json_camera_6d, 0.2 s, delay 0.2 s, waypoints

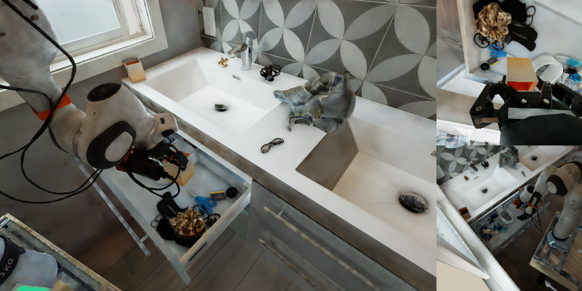R -144 66 711, 27 52 81, -89 -19 42, 71. Camera 447, -5 -71 -70
{"arm": {"position": [-0.144, 0.066, 0.711], "rotation": [-0.375, 0.832, -0.408, -0.887, -0.194, 0.419], "gripper": 0.071}}

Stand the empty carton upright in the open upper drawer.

{"arm": {"position": [-0.108, 0.082, 0.779], "rotation": [-0.332, 0.898, -0.287, -0.916, -0.234, 0.327], "gripper": 0.070}}
